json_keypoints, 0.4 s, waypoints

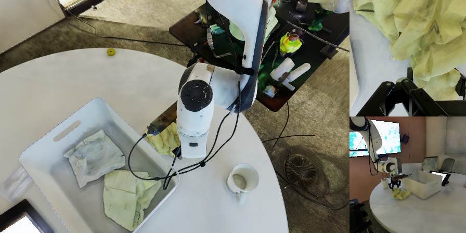R 542 221 31, 0 2 -100, -100 -4 0, 56. Camera 745 374 773, -30 -34 -89, -75 67 0
{"arm": {"points": [541.2, 219.5, 151.3, 579.5, 222.7, 31.4, 503.6, 219.9, 31.2]}}

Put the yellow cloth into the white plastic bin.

{"arm": {"points": [526.3, 222.0, 213.3, 542.6, 222.0, 93.3, 509.1, 221.1, 93.4]}}
